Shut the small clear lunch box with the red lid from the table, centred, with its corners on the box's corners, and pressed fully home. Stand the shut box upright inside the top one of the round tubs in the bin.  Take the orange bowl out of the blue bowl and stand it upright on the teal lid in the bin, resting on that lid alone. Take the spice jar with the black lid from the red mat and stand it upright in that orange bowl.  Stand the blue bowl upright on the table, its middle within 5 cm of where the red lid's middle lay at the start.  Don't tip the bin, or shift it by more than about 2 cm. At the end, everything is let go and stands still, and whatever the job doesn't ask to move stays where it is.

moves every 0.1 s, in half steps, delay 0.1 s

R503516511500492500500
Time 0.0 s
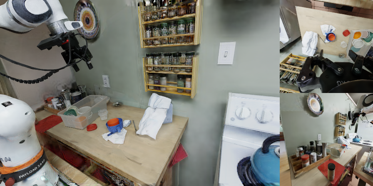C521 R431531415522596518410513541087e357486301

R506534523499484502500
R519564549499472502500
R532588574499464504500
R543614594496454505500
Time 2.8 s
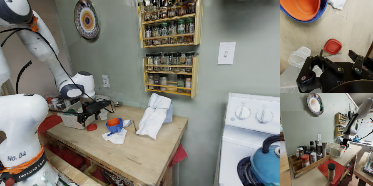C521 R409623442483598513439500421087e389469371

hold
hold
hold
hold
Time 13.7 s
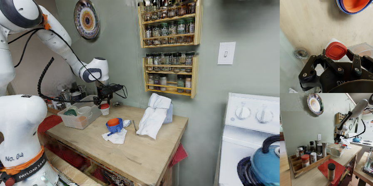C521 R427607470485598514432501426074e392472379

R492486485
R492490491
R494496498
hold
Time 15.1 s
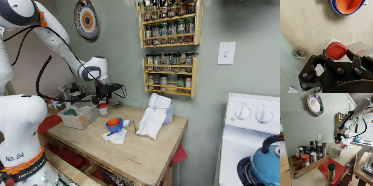C521 R426605468484598514432499427074e392470375

R498422501500520500490
R487382496501528502490
R462350487505536506490
R440334476507540506490
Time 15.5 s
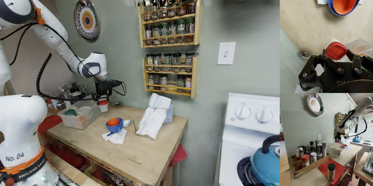C521 R427595469488598514423500436074e392468367

R413358468506544508490
R390392463506548508490
R368450475507548506490
R355494489505550506490
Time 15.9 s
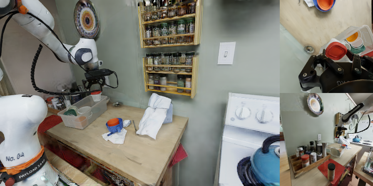C521 R414576467489597520410498456074e392465352

R361538517503548503490
R372568544506548502490
R404584555504544501490
R432592561504540501490
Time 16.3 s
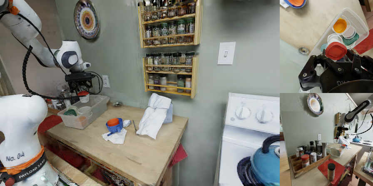C521 R393582470492597523402497479074e389465352

R464584550504534501490
R487572538504530501490
R496544528504520501490
R498520520504512499490
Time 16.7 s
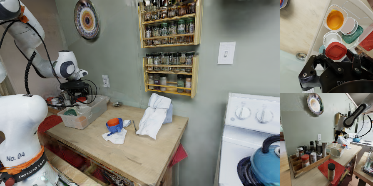C521 R389595475495597523400496494074e386467362

R497502518504506499490
R495494515
R496494513
R497496512
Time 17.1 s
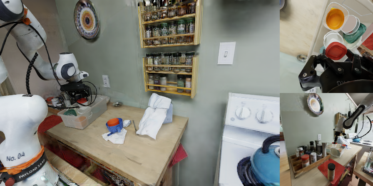C521 R389595476495597524400496496074e386467365

R497498510
R500500506
R503500503
R506502502
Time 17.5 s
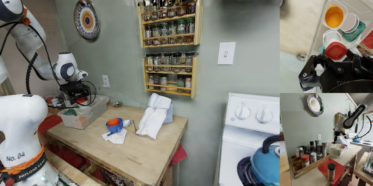C521 R388595477496597526400496496074e386467365

R506502502
hold
hold
hold
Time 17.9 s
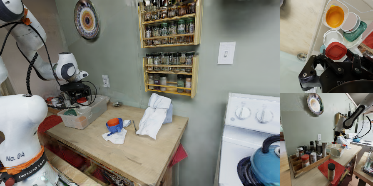C521 R389595477496597525400497497074e386467366

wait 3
R499512498
R499526498
R499538498
R497546495
R497546495
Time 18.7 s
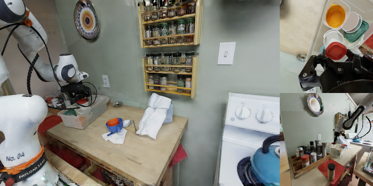C521 R389599477497597525400497497074e386468368

R497540495
R497532495
R498524493
R498514493
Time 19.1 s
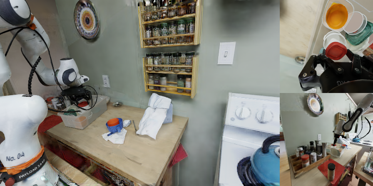C521 R388604477497597525400498497074e385469372

R498508493
R498502493501498502514
R500500494501498502514
R500500494501498502514
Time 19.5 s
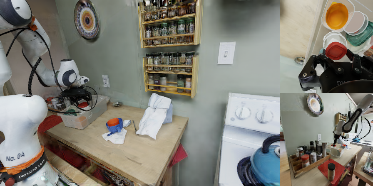C521 R388605478497597525400498497079e385470373

R498500491501498502508
R498502491
R498500491
R500498494
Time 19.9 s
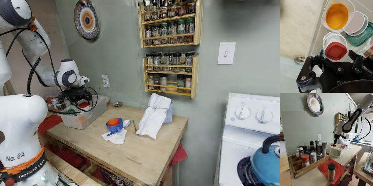C521 R388605477496597526400497497087e385470373

R499496498
R499496498
R499496498
R501496498
R501496498
R501496498
hold
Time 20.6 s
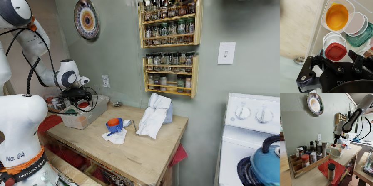C521 R388605477496597526400497496087e385469373

hold
hold
hold
hold
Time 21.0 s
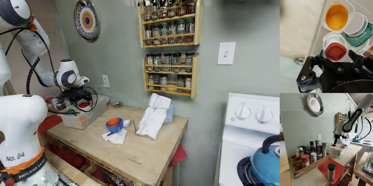C521 R388605477496596526400497496087e385469372

R500482500
R500462500
R521450485496508501500
R543442467492514500500
R585450438487524500460
R618462412485532500460
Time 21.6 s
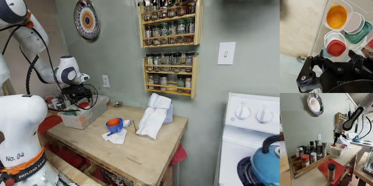C521 R393598475496597526400496500084e387467366

R641478391484540499460
R649490383481544501460
R648500381479548500460
R645506382479550500463
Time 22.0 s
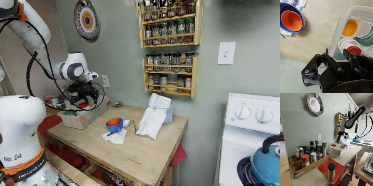C521 R415596460499598519402495520047e390466356

R644512386479552500473
R645518389479552500482
R640528393477552500491
R636534398477550500500
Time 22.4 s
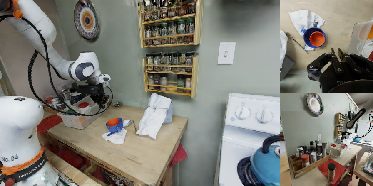C521 R437598443502599511410497544019e392465352

R614548417479546500500
R596560435479542500500
R566566461480536498500
R544568484480530498500
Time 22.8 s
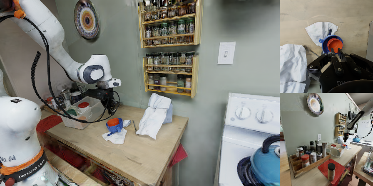C521 R450604431501600504421498561019e395466355

R531552501485520495500
R527534508489514495500
R524520511493508494500
R521510513495506494500
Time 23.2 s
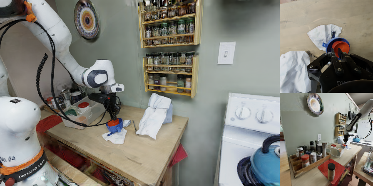C521 R452610430500600499425501566019e397467360

R517508511495506494500
R518506509495506494500
R514508508495504494500
R511508505
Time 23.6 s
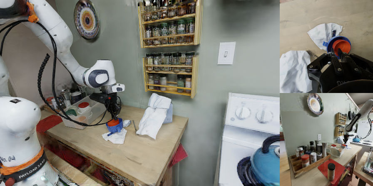C521 R454610431502600499426502568019e398467362

R505506504
R504502501
hold
R501498496
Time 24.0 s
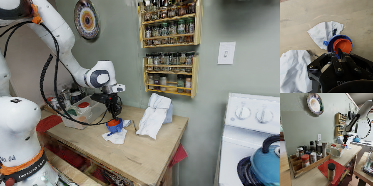C521 R454611431503600497427504568019e399468364

R501496496
R499498498
R496498499
R496498499
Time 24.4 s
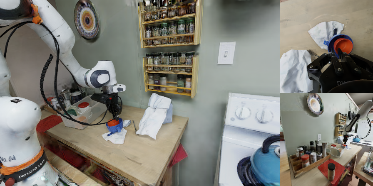C521 R455611431503600497427504568019e399468365

R496498499
R497498497
R497498497
R496510499
R494524498
R494538498
R496550499
R498552501
R497550503
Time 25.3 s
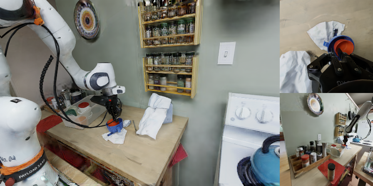C521 R454615430504600498427505568019e400469367

R496544505
R496536507
R496526507
R496518507
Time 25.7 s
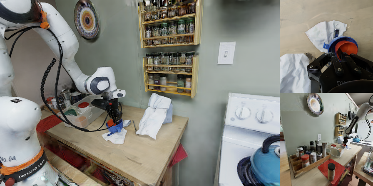C521 R454620430505600497427505569019e401470371

R496512507
R498510508
R498508508
R501506504
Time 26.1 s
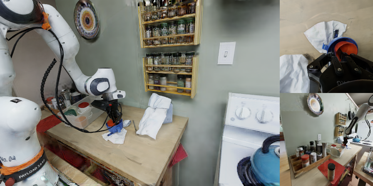C521 R454621431503600498427504568019e401471372

R503504503
R506502502
R504500499
R504498499
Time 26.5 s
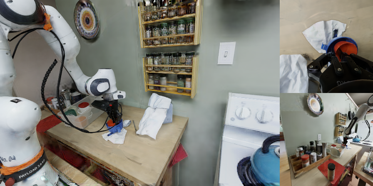C521 R454621431503600497427504568019e401471373

hold
hold
hold
hold
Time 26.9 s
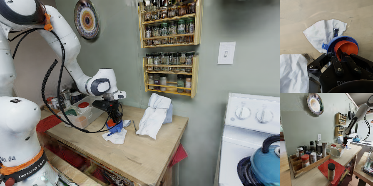C521 R454621431503600498427504568019e402471373

R498498499500500500480
R499498498500500500480
R499498498500500500483
R499498498500500500492
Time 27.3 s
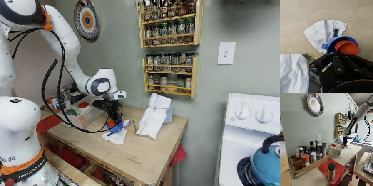C521 R454621431503600498427504568004e402471373

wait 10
R501478496
R504456495
R507422490
R509394482
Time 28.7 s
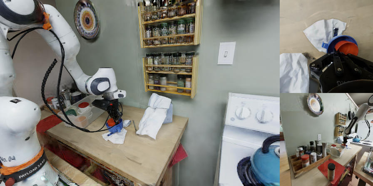C521 R455618431503600498426504567003e400470369

R506386495499500502496
R501388511
R482398555499496502496
R464410594497494503496
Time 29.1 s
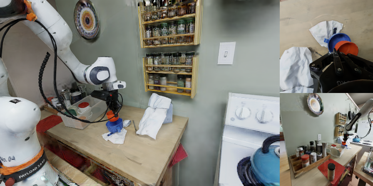C521 R455602433502600501425501566003e397467359

R441424631497490503496
R423436655496490505496
R410454665496490507496
R405468668496488507496
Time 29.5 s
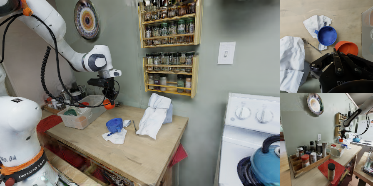C521 R446589452501600502420500560003e394467360

R399486666496488507496
R393498664495488509496
R385512662493488508496
R378522658493486508496
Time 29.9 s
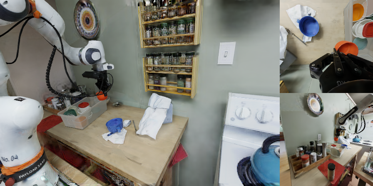C521 R430585474499600504414497551003e393469370

R372542652495486509496
R368560644495488509496
R379592621495488509496
R392618604495490509496
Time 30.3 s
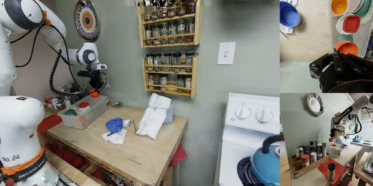C521 R411589493495600504410494542003e392474384

R425634576496492507496
R456642558498492506496
R477622541501494504496
R487600531503494505496
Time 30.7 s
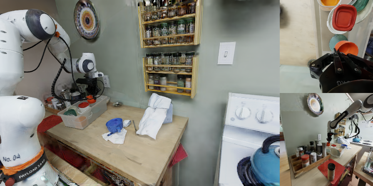C521 R403607499493600501408493538003e392482395

R488564526503496505496
R487536521
R487518521
R488512519
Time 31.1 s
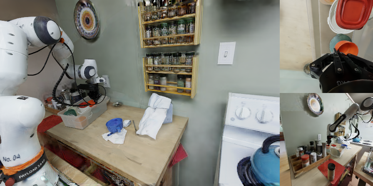C521 R403613500493600502407493536003e392485400

R489514517
R487516515
R490516512
R493514510
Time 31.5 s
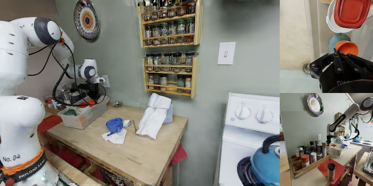C521 R402614502491600502407491536003e392486401

R498510508
R501504504
hold
hold
